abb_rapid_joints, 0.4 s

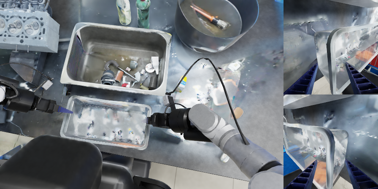R joints 30 -131 -12 -126 13 -37 72, 246 -179 115, 1 63 -77, 7 -77 -63, 67. L joints 94 108 80 -130 138 44 84, 229 199 111, 4 -63 -77, -1 -77 63, 68. Camera 182 -169 874, 24 6 -97, 17 -98 -2
T_ROB_R: MoveAbsJ [29.9,-130.8,-11.6,-125.7,13.3,-37.2,72.1], vmax, fine, tool0;
T_ROB_R: g_MoveTo 67.4;
T_ROB_L: MoveAbsJ [94.0,107.9,79.8,-129.7,138.0,43.9,84.0], vmax, fine, tool0;
T_ROB_L: g_MoveTo 67.7;

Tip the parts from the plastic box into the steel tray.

T_ROB_R: MoveAbsJ [17.3,-128.5,-3.0,-125.2,15.4,-42.7,75.8], vmax, fine, tool0;
T_ROB_R: g_MoveTo 68.4;
T_ROB_L: MoveAbsJ [91.8,104.2,82.3,-129.1,140.1,49.5,83.4], vmax, fine, tool0;
